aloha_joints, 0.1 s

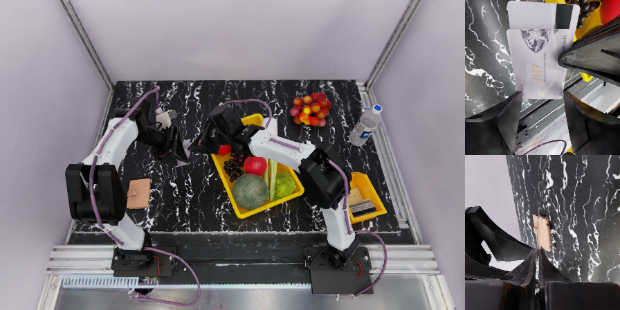R joints 47 118 91 -9 -15 69, 333 160 152, 34 74 -57, -7 -59 -81, 1. L joints -2 94 74 -60 36 0, 289 200 145, 12 -59 -80, -13 -81 57, 49. Camera -172 14 963, 50 1 -86, 0 -100 -1
[-0.035, 1.645, 1.291, -1.049, 0.627, 0.008, 0.56, 0.817, 2.064, 1.580, -0.158, -0.265, 1.198, 0.02]

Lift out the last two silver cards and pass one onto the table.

[-0.033, 1.646, 1.290, -1.051, 0.612, 0.012, 0.70, 0.816, 2.059, 1.565, -0.126, -0.268, 1.209, 0.00]
